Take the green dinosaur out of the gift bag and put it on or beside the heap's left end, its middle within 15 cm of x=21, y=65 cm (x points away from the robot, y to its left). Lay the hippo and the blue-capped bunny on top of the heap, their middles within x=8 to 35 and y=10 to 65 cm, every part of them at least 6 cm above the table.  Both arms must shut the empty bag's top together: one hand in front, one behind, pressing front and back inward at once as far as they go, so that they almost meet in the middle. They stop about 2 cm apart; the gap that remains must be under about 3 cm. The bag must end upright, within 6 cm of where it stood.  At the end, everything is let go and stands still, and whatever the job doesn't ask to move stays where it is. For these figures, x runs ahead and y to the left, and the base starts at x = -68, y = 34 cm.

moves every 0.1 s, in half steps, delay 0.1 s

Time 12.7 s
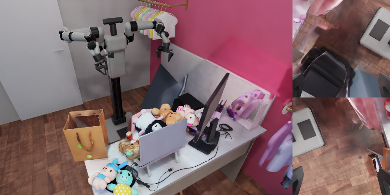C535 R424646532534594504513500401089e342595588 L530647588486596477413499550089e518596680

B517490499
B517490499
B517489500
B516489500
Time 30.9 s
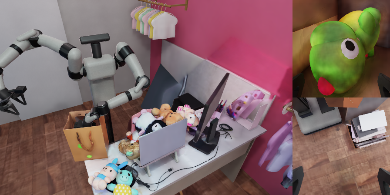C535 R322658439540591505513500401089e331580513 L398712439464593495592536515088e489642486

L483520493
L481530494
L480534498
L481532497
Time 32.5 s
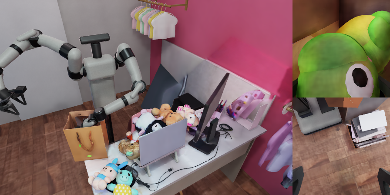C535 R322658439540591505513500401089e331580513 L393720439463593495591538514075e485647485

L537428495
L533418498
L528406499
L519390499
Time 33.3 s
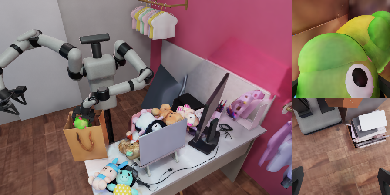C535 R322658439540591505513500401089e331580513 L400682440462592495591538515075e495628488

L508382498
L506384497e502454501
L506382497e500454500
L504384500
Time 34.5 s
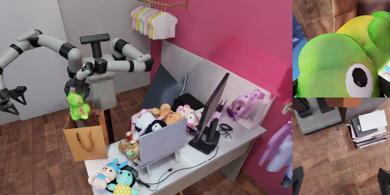C535 R322658439540591505513500401089e331580513 L401641440464593495592537515075e495609489

L501496498
hold
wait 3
L527500513500490500500
L556504523500480500500
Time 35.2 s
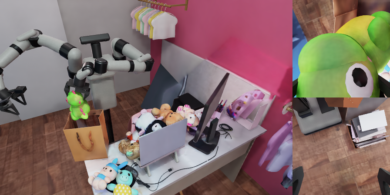C535 R322658439540591505513500401089e331580513 L401641440463593494591537517075e497609490

L572506530500474500500
L573506526500472500500
L572508527502472501500e545470586
L572508527502472501500e537464591
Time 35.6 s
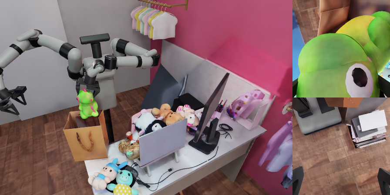C535 R322658439540591505513500401089e331580513 L414641445464592487587538531075e506606503

L575510529501472498500
L572508530501472498500
L570508531501472498500
L571510529501472498500e501452603
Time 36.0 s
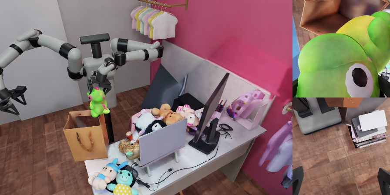C535 R322658439540591505513500401089e331580513 L428643451467593481580538547075e512600521

L572508530502472501500e489446608
L575506529501472498500
L570504531499474497500
L568508535501474498500
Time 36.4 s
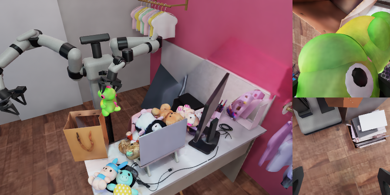C535 R322658439540591505513500401089e331580513 L442644456471592475569538562075e510592541

L569508533502474501500e459466596
L570504531500474500500
L571502529499472497500
L572502530499472497500
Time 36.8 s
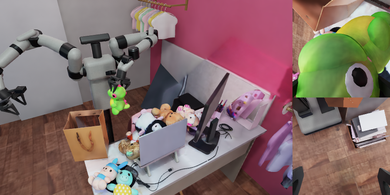C535 R322658439540591505513500401089e331580513 L456646462476593471556538574075e504588559

L566506534500476500500
L570504531498474499500
L569508533501474498500
L568506530501474498500
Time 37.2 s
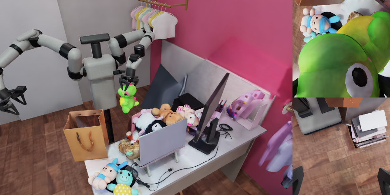C535 R322658439540591505513500401089e331580513 L469646468482592467541538583075e496587572

L570508531501474498500
L571508532501474498500
L571506532500474500500
L570506531500474500500
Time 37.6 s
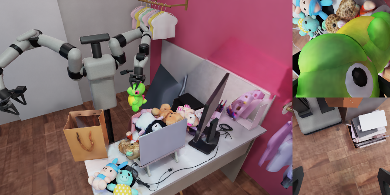C535 R322658439540591505513500401089e331580513 L483648474488593464526538589075e489587581

L571508532501474498500e471522532
L570508531501474498500e476524528
L572500527501476494500
L566494525498476495500
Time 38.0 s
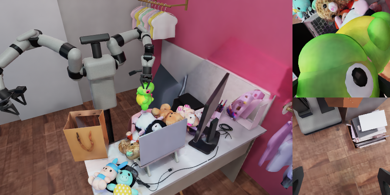C535 R322658439540591505513500401089e331580513 L497650481494592462508538592075e483590587

L568510535503474499500
L573514537503470499500
L566514534504472500500
L563516534504474500500
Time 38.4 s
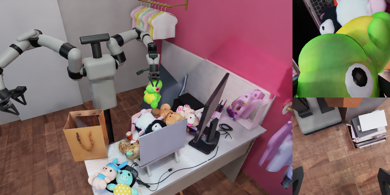C535 R322658439540591505513500401089e331580513 L510649486503592461492539592075e480592590

L568516535504472500500
L561516533502474501500
L560518533502472501500
L564518533502470501500
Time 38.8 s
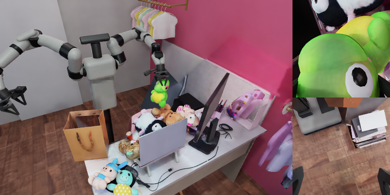C535 R322658439540591505513500401089e331580513 L523651491510592463475539589075e479592591

L559516530502474501500
L557516529502478501500
L559518530502478501500
L559518530504478502500
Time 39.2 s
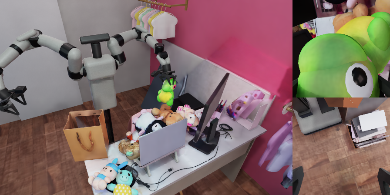C535 R322658439540591505513500401089e331580513 L535654497516592465460539583075e479592590

L556520526504484502500
L558518523502488501500
L564518528502488501500
L541514518502494501500
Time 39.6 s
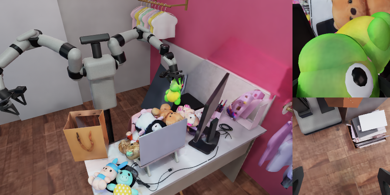C535 R322658439540591505513500401089e331580513 L547656503520593468450538578075e481591588

L540516515502494501500
L548518517500492500500
L564522525502488501500
L542518518501492503500
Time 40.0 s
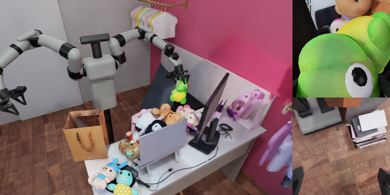C535 R322658439540591505513500401089e331580513 L559659509523592470443538573075e485590585

L541518513502494501500
L549524515502492501500
L562528525502488501500
L539522517501492503500
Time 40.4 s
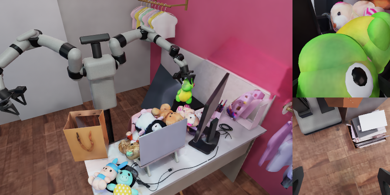C535 R322658439540591505513500401089e331580513 L570663514526592472438538568075e489589581

L537524511501492503500
L547528514502490501500
L558536523502486501500
L537530516501490503500
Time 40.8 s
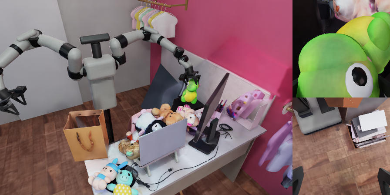C535 R322658439540591505513500401089e331580513 L580667519528592474432538562075e494590576

L535534510501490503500
L542540511502488501500
L551550519502484501500
L532542513503488504500
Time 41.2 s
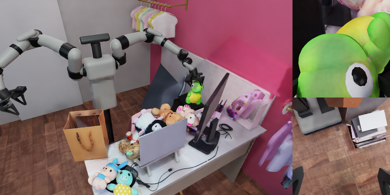C535 R322658439540591505513500401089e331580513 L590673524531592477426539555075e500591570

L526548507
L528558506
L532574513502500501500
L516560509
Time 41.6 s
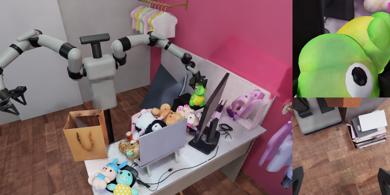C535 R322658439540591505513500401089e331580513 L598681527532592478423539551075e506596563

L505560498
L504566493
L504584497
L496570498
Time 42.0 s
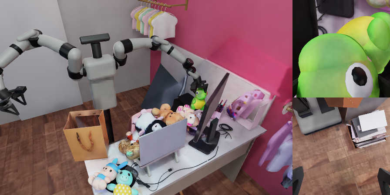C535 R322658439540591505513500401089e331580513 L601692529533592479423539551075e511602557

L494564494
L495566493
L493572496
L488570493
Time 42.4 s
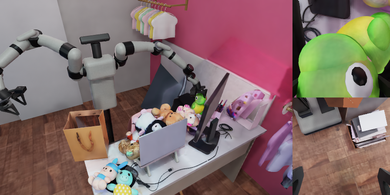C535 R322658439540591505513500401089e331580513 L602702529533592479423539551075e514608553

L491540491
L494530494
L496530495
L493534496
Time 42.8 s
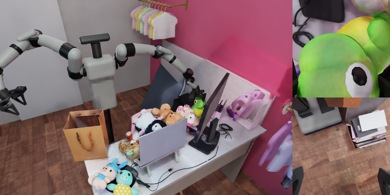C535 R322658439540591505513500401089e331580513 L601711529532592479423539551075e516614550

L488534493e505520498
L493526492
L491526500
L490526506
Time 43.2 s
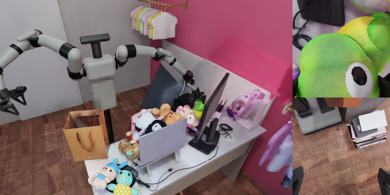C535 R322658439540591505513500401089e331580513 L601716528532592478423539551075e517617549

L493524501
L494520494
L494516494
L493510496
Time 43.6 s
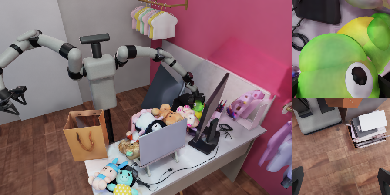C535 R322658439540591505513500401089e331580513 L601718529532592479423538551075e517619549

L494508494
L493506496
L493506496
L493506496
L495504497
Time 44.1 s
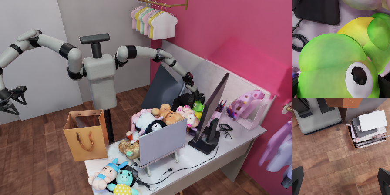C535 R322658439540591505513500401089e331580513 L601719529532592479423538551075e517619548

L496504498
hold
hold
L498506499
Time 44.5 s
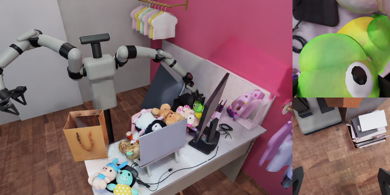C535 R322658439540591505513500401089e331580513 L600720528531593479423538552075e517620548

L500510500
L500514500
L501512498
L501510498
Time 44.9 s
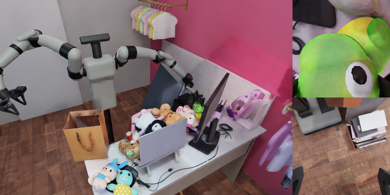C535 R322658439540591505513500401089e331580513 L600722529531593479423537552075e517621547

L503506499500500500515
L503502499500500500515
L501500498500500500511
hold
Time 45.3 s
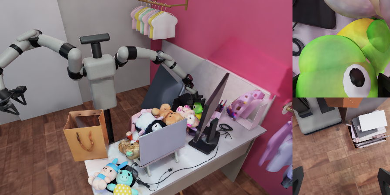C535 R322658439540591505513500401089e331580513 L600723528531593479423537552088e518623547

hold
hold
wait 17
L488460509
L475424516
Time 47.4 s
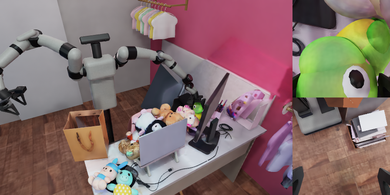C535 R322658439540591505513500401089e331580513 L599723528530593479423537553089e517621548

L477392522
L487382525498494495500
L476392507494496511500
L465400485490500526500
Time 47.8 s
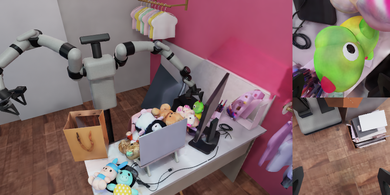C535 R322658439540591505513500401089e331580513 L593706531529593479423536553089e512606557

L463400468488502534500
L459400457485502535500
L455408453485504535500
L452414454487504536500
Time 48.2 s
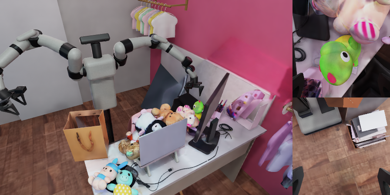C535 R322658439540591505513500401089e331580513 L585688524506596472417520551089e508598562

L447422451487504536500
L442428448487502536500
L441448454492500523500
L444460456496498511500
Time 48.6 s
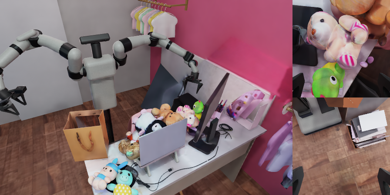C535 R322658439540591505513500401089e331580513 L574675514482592465415503553089e506595563

L443466458496498507500
L466476479
L464482478
L452488471499494502500
